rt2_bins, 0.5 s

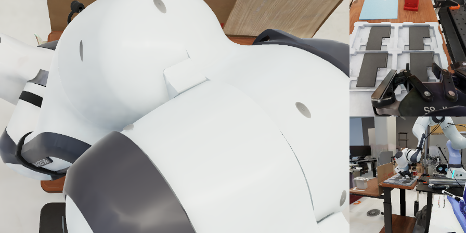R 459 112 31, -6 -66 -75, -100 8 0, 57. Camera 148 200 851, 38 -19 -91, -9 -98 16

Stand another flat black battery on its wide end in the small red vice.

0 128 128 121 128 128 128 87
